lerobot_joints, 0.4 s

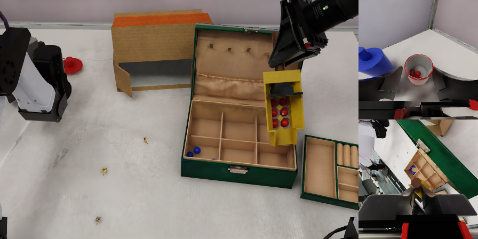R joints 1 105 101 -72 -44 -23, 353 -190 215, 17 70 -69, 56 -65 -52, 18. L joints -6 134 61 62 -55 -9, 507 404 31, 62 78 -10, 78 -62 1, 81. Camera -246 -5 699, 67 0 -74, 1 -100 1
{"right_j1.pos": 0.7, "right_j2.pos": 104.8, "right_j3.pos": 101.4, "right_j4.pos": -72.1, "right_j5.pos": -44.1, "right_j6.pos": -23.4, "right_grip.pos": 22, "left_j1.pos": -6.4, "left_j2.pos": 133.6, "left_j3.pos": 61.1, "left_j4.pos": 62.0, "left_j5.pos": -55.4, "left_j6.pos": -8.8, "left_grip.pos": 99}

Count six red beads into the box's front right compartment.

{"right_j1.pos": 0.8, "right_j2.pos": 104.0, "right_j3.pos": 100.6, "right_j4.pos": -69.4, "right_j5.pos": -44.5, "right_j6.pos": -23.2, "right_grip.pos": 6, "left_j1.pos": -7.1, "left_j2.pos": 132.5, "left_j3.pos": 60.1, "left_j4.pos": 61.0, "left_j5.pos": -56.9, "left_j6.pos": -9.7, "left_grip.pos": 100}
